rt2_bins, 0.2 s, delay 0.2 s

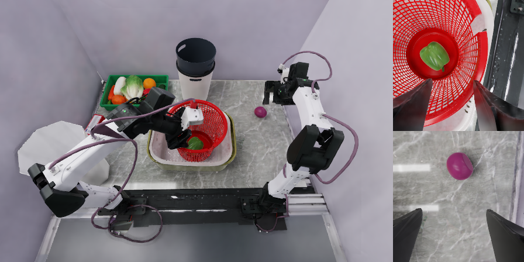R 435 -385 199, 60 0 -80, -2 -100 -1, 89. L 193 29 287, 12 -72 -68, -99 -17 1, 57. Camera -124 7 864, 51 -3 -86, -2 -100 2

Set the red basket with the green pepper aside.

0 128 128 128 128 128 128 0 123 128 127 120 125 116 93
